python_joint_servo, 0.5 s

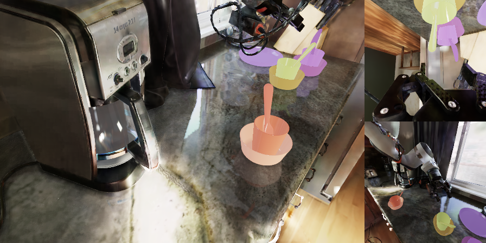R joints 126 -31 -121 -100 -70 73 136, 518 -268 212, -41 -73 -55, 87 -49 0, 67. Camera 256 542 424, 52 -60 -60, -75 -67 1
arm.servo_j([2.197, -0.540, -2.110, -1.737, -1.213, 1.280, 2.370])
arm.gripper.move(0.067)

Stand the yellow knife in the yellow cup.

arm.servo_j([2.200, -0.523, -2.103, -1.717, -1.177, 1.259, 2.354])
arm.gripper.move(0.088)
